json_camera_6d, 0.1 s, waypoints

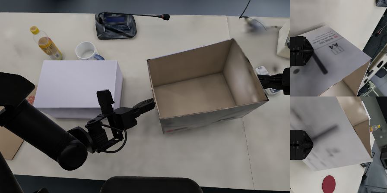R 375 -53 727, -76 -2 65, 48 -70 54, 0. L 27 23 734, 68 -33 66, 70 0 -72, 0. Camera 848, -3 -34 -94
{"right": {"position": [0.375, -0.053, 0.727], "rotation": [-0.446, -0.719, -0.534, 0.478, -0.695, 0.537], "gripper": 0.000}, "left": {"position": [0.027, 0.023, 0.734], "rotation": [-0.236, -0.943, -0.236, 0.699, 0.004, -0.715], "gripper": 0.000}}

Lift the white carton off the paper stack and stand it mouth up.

{"right": {"position": [0.365, -0.034, 0.768], "rotation": [-0.441, -0.719, -0.538, 0.449, -0.695, 0.561], "gripper": 0.000}, "left": {"position": [0.041, 0.034, 0.759], "rotation": [-0.189, -0.949, -0.253, 0.736, 0.034, -0.676], "gripper": 0.000}}
